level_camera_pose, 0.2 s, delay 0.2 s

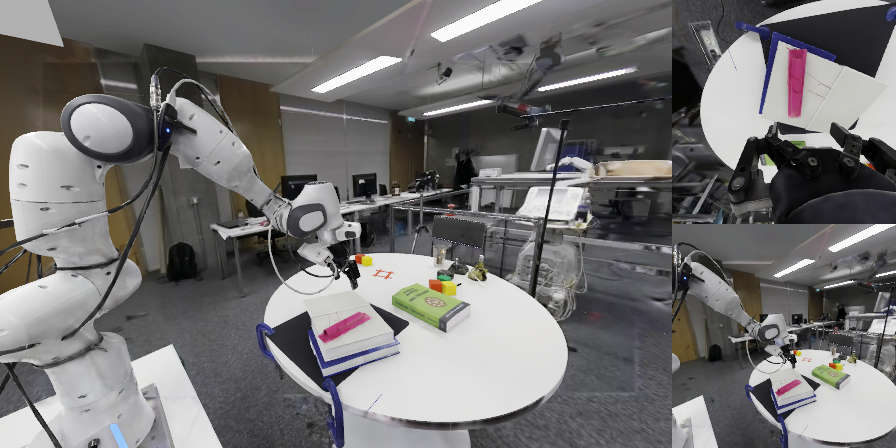R 16 360 733, 20 97 13, -59 1 81, 88. Camera 587, -1 21 98, 100 5 0
R504590433520597513441501581088

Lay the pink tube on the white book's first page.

R501590431517598513440500580088
